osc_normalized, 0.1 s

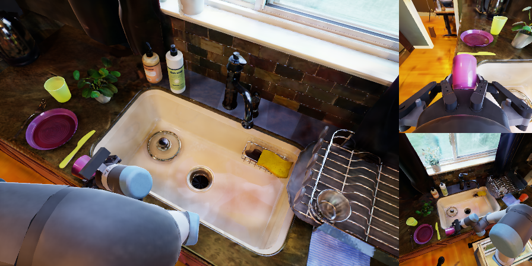R 454 -279 42, 78 0 -63, 0 -100 0, 61. Camera -18 -148 805, 27 -47 -84, -88 -48 -1

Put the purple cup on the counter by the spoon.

[0.000, -0.001, 0.005, 0.000, 0.000, 0.000, 0.01]
